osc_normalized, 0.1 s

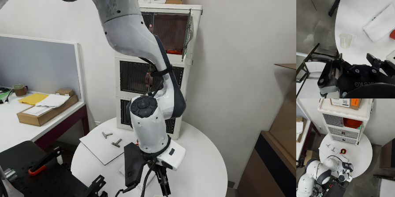R 371 -250 198, 23 -17 -96, 77 64 7, 87. Camera 18 -353 685, 80 43 -41, 50 -86 6

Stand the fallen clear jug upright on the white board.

[-0.008, -0.011, -0.107, -0.002, -0.001, -0.015, -1.00]
